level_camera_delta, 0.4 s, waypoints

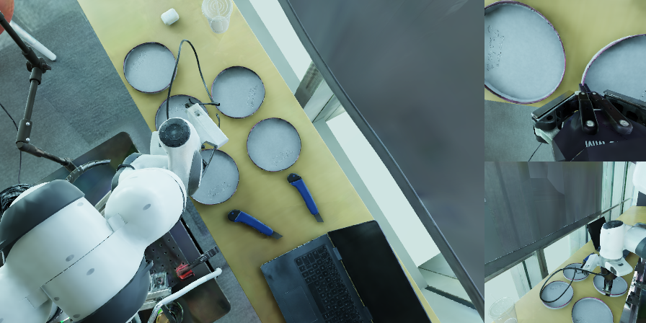R -151 1149 174, -1 100 0, 67 1 -75, 3. Camera 1185, 0 99 14, 100 0 0

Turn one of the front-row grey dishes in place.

R504516501500498499497
